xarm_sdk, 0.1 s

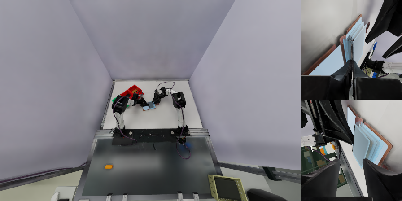R 351 -28 56, -22 88 -41, 10 -40 -91, 44. L 329 37 27, 15 -88 -45, 13 -43 89, 2. Camera -162 13 954, 51 -1 -86, -1 -100 0
right.set_servo_cartesian([350.9, -28.4, 56.1, -114.3, -0.3, 14.2])
right.set_gripper_position(434)
left.set_servo_cartesian([329.5, 37.2, 27.4, 116.6, 3.0, 11.3])
left.set_gripper_position(16)

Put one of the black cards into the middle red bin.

right.set_servo_cartesian([349.6, -29.3, 50.0, -114.5, 0.2, 14.3])
right.set_gripper_position(440)
left.set_gripper_position(0)
